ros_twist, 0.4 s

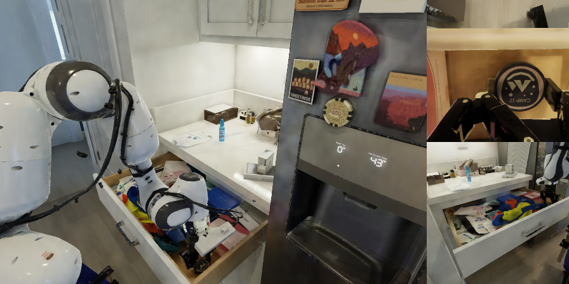R 380 -160 -164, -6 -12 -99, -95 33 2, 59. Camera -82 -460 581, 79 43 -45, 48 -88 0

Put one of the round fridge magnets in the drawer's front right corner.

twist: {linear: {x: 0.001, y: 0.001, z: -0.021}, angular: {x: 0.00, y: 0.00, z: 0.00}}
gripper: {position: 0.019}
